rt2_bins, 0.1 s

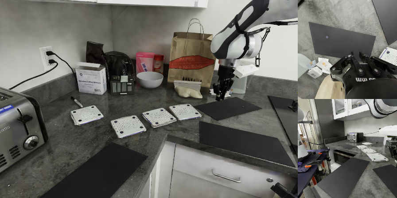R 658 -240 64, 1 -1 -100, -29 96 -1, 29. Camera 42 357 447, 84 -30 -46, -33 -95 3

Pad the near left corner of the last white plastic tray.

0 127 119 128 128 128 128 174
